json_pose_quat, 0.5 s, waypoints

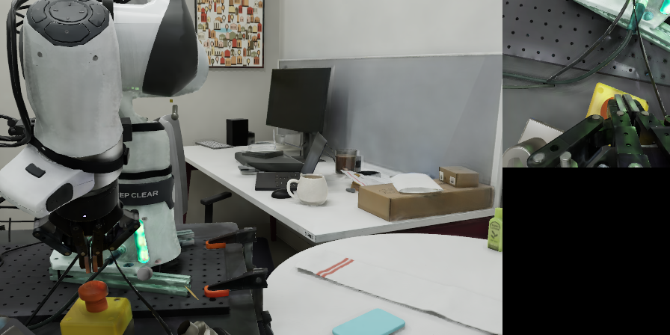R -36 -222 236, -11 48 -87, 98 19 -2, 4. Camera 118 -830 486, 9 98 -20, 100 -10 0
{"arm": {"position": [-0.036, -0.222, 0.236], "rotation": [0.202, -0.615, -0.746, -0.155], "gripper": 0.004}}

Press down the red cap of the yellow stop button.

{"arm": {"position": [-0.016, -0.229, 0.310], "rotation": [0.201, -0.617, -0.744, -0.157], "gripper": 0.073}}
